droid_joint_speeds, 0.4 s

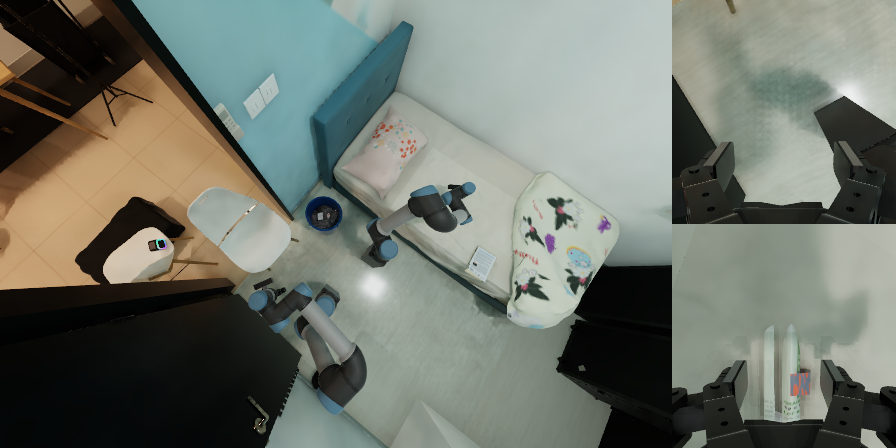R joints -300 -64 106 -132 -90 -61, -33 -851 504, 0 0 -100, -71 -70 0, 50. L joints -191 -126 122 -85 -90 19, 233 403 757, 0 0 -100, -29 -96 0, 66. Camera 113 84 1964, 17 -15 -97, -65 -76 1

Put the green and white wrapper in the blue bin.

[0.00, 0.06, 0.02, -0.09, 0.00, 0.00, 0.42, 0.00, 0.00, 0.00, 0.00, 0.00, 0.00, 0.23]
